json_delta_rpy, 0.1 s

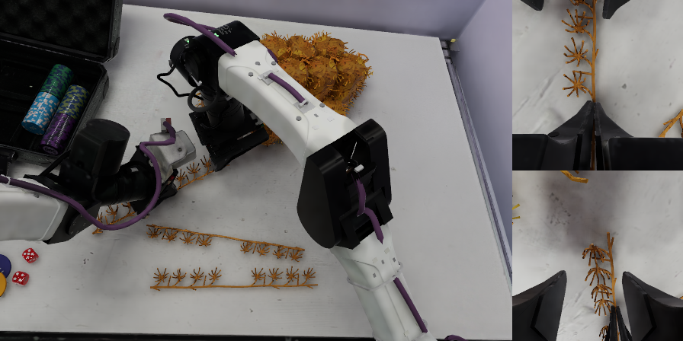R 401 -33 43, 6 -20 -98, -91 -41 3, 55. L 337 41 23, 42 -71 -56, -85 -52 1, 3. Camera 3 1 717, 47 -14 -87, -5 -99 13

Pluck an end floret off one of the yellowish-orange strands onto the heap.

{"right": {"position": {"x": 0.1, "y": -0.2, "z": 0.4}, "grip": 0.61}, "left": {"grip": 0.00}}
